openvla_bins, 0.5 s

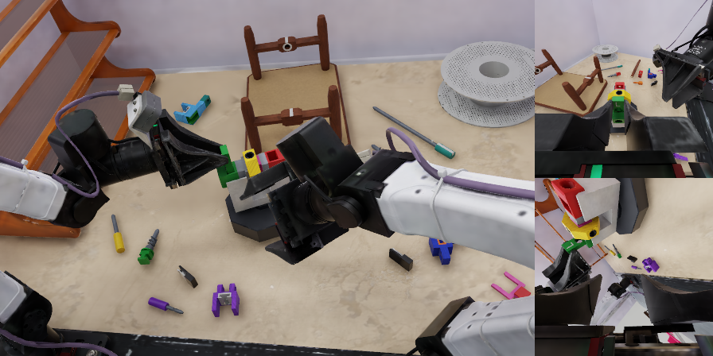R -6 61 718, -36 14 92, 44 90 3, 77. L -78 -41 778, 96 -29 5, 24 69 -68, 22. Camera 701, -16 -67 -73

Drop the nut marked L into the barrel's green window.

128 128 128 128 128 128 220 128 130 130 128 128 128 22
